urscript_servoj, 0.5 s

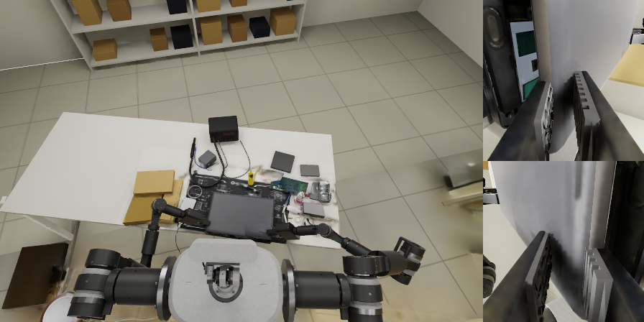R joints -74 41 31 -100 107 34 7, 330 -182 60, 9 85 -51, -6 -51 -86, 16. L joints -88 -99 98 -106 -50 99 -12, 374 151 63, -12 -84 -53, -8 -52 85, 12. Camera -108 -47 1428, 54 1 -84, 2 -100 0
servoj([-1.2934, 0.7199, 0.5446, -1.7406, 1.8653, 0.6002, 0.1225]) # right
rq_move(204) # right
servoj([-1.5406, -1.7192, 1.7175, -1.8428, -0.8775, 1.7304, -0.2055]) # left
rq_move(218) # left

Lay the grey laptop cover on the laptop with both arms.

servoj([-1.3124, 0.7217, 0.5534, -1.7302, 1.8832, 0.6007, 0.0973]) # right
rq_move(254) # right
servoj([-1.5340, -1.6777, 1.7612, -1.8229, -0.9159, 1.6752, -0.2118]) # left
rq_move(255) # left
